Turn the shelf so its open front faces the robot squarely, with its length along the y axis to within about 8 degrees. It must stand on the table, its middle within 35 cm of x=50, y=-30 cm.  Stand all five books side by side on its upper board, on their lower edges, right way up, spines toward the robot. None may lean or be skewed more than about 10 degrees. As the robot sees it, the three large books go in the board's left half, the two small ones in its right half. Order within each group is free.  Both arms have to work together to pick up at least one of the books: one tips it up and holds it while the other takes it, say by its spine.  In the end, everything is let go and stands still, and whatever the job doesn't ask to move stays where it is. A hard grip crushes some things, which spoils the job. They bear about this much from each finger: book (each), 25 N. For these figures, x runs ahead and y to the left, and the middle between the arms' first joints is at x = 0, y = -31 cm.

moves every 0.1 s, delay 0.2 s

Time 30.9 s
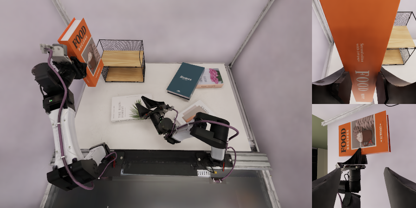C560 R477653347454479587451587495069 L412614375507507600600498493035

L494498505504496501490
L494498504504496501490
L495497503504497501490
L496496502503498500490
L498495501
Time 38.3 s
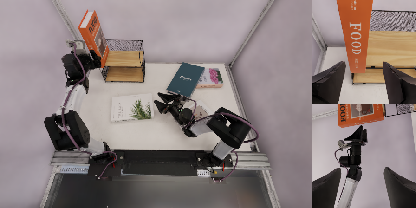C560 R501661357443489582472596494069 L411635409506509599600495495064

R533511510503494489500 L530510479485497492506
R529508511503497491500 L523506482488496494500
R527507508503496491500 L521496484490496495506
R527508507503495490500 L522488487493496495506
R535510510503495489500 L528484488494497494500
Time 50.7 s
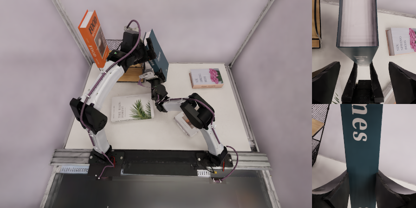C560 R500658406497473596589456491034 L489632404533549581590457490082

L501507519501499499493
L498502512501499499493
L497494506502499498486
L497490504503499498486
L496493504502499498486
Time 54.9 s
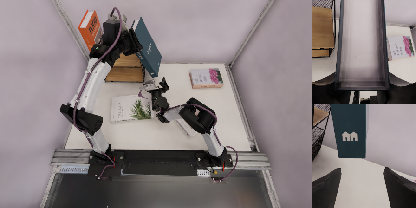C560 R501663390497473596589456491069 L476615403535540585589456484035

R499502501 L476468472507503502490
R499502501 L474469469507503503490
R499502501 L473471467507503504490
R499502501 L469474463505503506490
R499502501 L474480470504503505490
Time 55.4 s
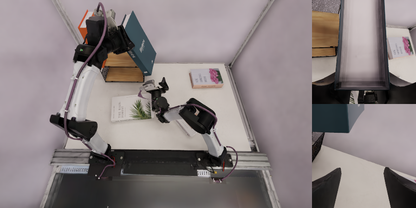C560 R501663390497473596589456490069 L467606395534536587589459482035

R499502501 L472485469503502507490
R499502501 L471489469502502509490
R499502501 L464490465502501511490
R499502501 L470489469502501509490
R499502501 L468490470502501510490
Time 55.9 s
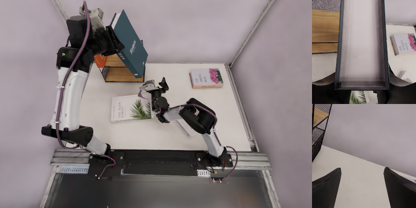C560 R501663390497473596589456490069 L456601386531537588592465482035

R499502501 L466492472502500511490
R499502501 L459497473500498513490
R499502501 L467497477500499511490
R499502501 L468497477500498513490
L469498479500499514490
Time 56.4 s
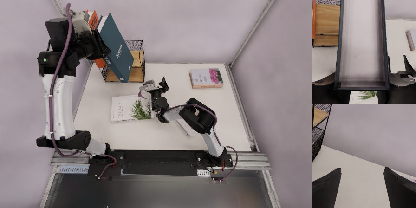C560 R501663390497473596589456490069 L442600379522540589596475487036

L466499479500497514490
L467498481500497513490
L474495489501497511490
L479493495501498510490
L482493501502498508490
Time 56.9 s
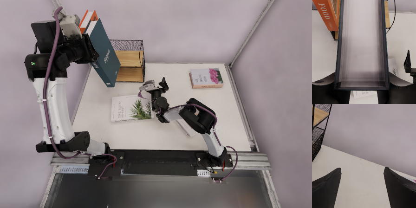C560 R500663390497473596589456490069 L430601374512545588599488493036

L484497505501498507490
L485503508499498506490
L486503509499498505490
L486501508499498505490
L486499506500498505490
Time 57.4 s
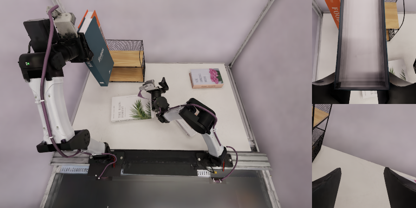C560 R500663390497473596589456490069 L426599374507544589600495495036

L488499505500499505490
L491500503500499504490
L493501502
L494501501
L495500501
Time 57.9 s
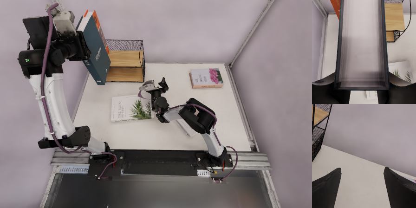C560 R500663390497473596589456491069 L423599376504544589600498496036

L495500501
L496500501
L497501501
hold
hold
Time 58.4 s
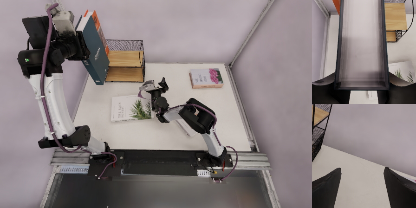C560 R500663390497473596589456491069 L422599376503545589600499497036

hold
L499502510499499499490
L499504519497499499490
L499502533499499500490
L501502541500499499490
L503502532
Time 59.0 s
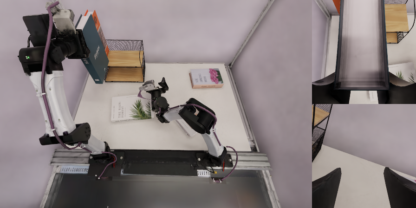C560 R500663390497473596589456491069 L421599380502545589600500497036

L505499532504500499490
L507497533506501499490
L507495528507501499490
L507504535506501499490
L507513537505501499490
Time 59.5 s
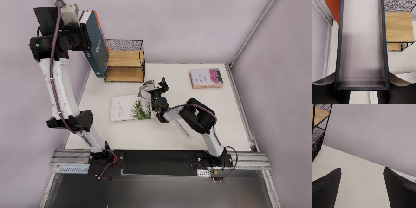C560 R500663390497473596589456491069 L420601393501545589600501498036

L507512529504501499490
L506515530502502498490
L503510530503501498490
L503507527503501498490
L503510527
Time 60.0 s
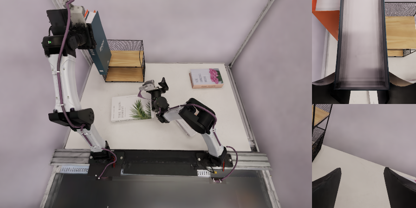C560 R500663390497473596589456491069 L420607403502545590600502497036

L503508524502501499490
L503502520503501499490
L502500519504501499490
L501498516504501498490
L501496514505501498490
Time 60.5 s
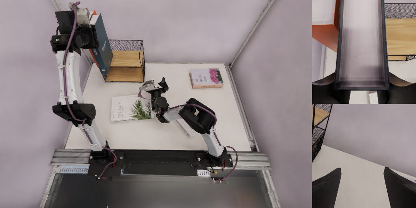C560 R500663390497473596589456491069 L420615412502547588600501497036

L501495513505501498490
L501495511504501499490
L502498508503501498490
L502500505
L502502502501500498490
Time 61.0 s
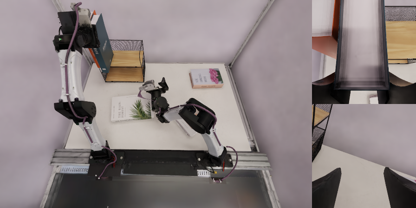C560 R500663390497473596589456491069 L419616415502546589600501497036

L502503501
L502502497
L502502497
L502501496
L502501495
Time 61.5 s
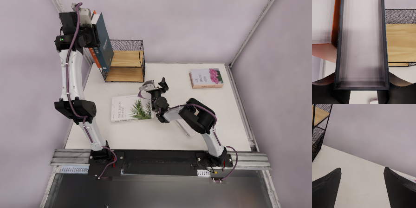C560 R500663390497473596589456491069 L419617417502545589600501497036

L502501495
L502501495
L502501495
L502501495
L502501496
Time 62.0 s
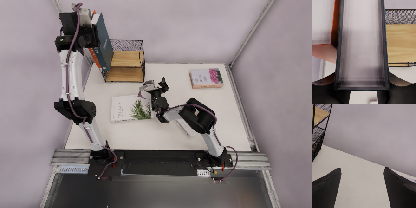C560 R500663390497473596589456491069 L419617417502544590600501497036

L502501496
L502501497
L502501497
L502501497
L501501498
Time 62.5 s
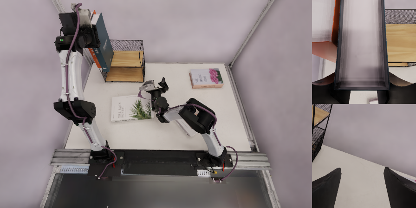C560 R500663390497473596589456491069 L419617417502545589600501497036

L501501499
hold
hold
L501501500500501500528
L501501500500501500528
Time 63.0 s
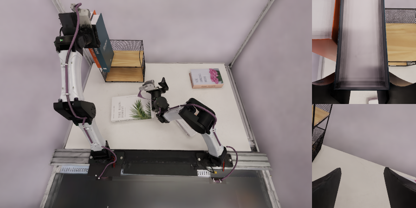C560 R500663390497473596589456491069 L419617416502545589600500498036

L501500500500501500523
L499497502
L499495503
L498495503
L498495503
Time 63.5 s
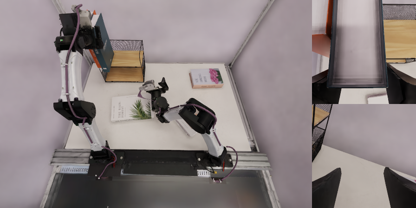C560 R500663390497473596589456491069 L420618415504547588600499496063

L498492493504500502500
L498489483506501502500
L497493469504500501500
L496491461503500501500
L497490473503500501500
R496505498497494501500 L498495489
R491510497494488502500 L499502502
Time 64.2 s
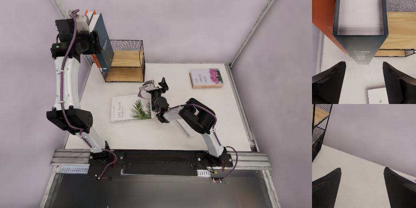C560 R500663390497473596589456491069 L419618405503547588600499497063

R492514493491483502495 L501504514507500501500
R495514488489481503495 L502499520515499501500
R501506486490481505490 L506506517523498501500
R504500487490483507493 L510504512531498501500
R506502488489484507489 L513503506534498501500
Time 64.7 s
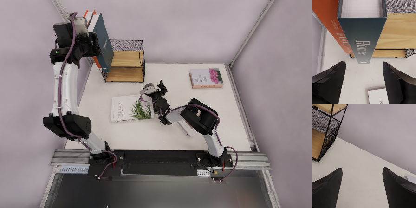C560 R497670388482482597589454508064 L419619404503542591600499497063

R506506487488484507493 L514497507536498500500
R505508487488485506489 L512498509532498500500
R506509487488486505493 L512507507526498500500
R505506489490488505495 L509508506520498500500
R506506487490488505493 L507507510511499500500
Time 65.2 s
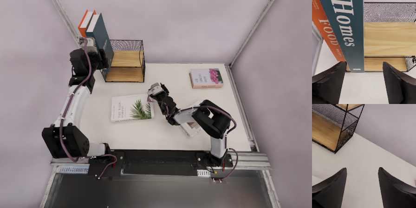C560 R498671384465492593588462530048 L424632402503517599600500497063

R507506486490487505493 L504505515504499500500
R508507484489486505488 L503501521
R508506484488485505493 L502506527
R507505483488485505489 L502505530
R507506482487485505493 L502500530
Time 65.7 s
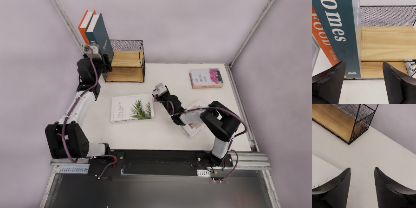C560 R499675380451502587583469547035 L426637405504508600600500496063

R507508480487484505489 L502497529
R507509479487484505493 L503497530
R508509479487484505489 L503498523
R507508478487485505493 L502500517
R507506477487485505489 L505503499499501499500
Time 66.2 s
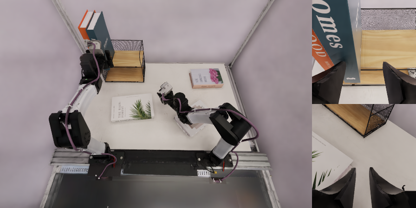C560 R501677375436510576574480565020 L426638413504510599600500496063

R507505477487485505493 L508506486497503499500
R507505478488486505492 L509513473494506499495
R507505480489487504500 L511521461491509499495
R507506480490489504500 L512526456489512498500
R506504483492492503500 L508524469490509499500
